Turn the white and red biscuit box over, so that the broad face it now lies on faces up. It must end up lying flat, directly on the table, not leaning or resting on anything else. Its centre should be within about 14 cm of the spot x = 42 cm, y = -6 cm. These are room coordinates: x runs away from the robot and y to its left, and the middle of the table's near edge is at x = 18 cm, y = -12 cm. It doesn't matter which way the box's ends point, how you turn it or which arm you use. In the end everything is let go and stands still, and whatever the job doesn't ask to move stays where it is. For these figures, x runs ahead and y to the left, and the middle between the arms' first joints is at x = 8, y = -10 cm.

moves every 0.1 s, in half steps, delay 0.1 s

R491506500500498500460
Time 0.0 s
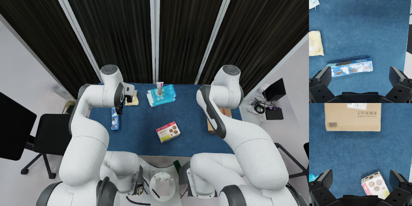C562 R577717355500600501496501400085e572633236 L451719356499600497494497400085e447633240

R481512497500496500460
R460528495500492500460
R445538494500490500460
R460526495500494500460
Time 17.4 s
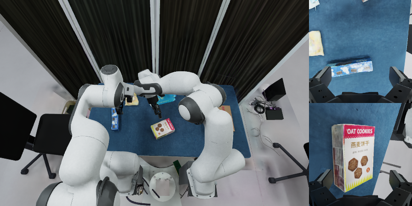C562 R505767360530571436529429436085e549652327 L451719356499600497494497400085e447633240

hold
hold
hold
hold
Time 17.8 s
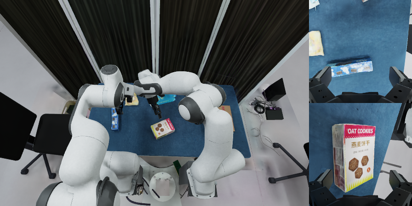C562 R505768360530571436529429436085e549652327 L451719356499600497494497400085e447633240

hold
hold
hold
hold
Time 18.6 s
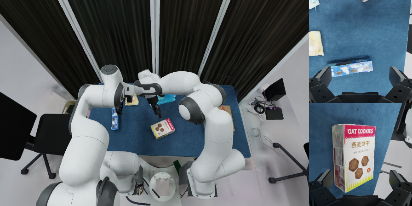C562 R505768360530571436529429436085e549652327 L451719356499600497494497400085e447633240

done
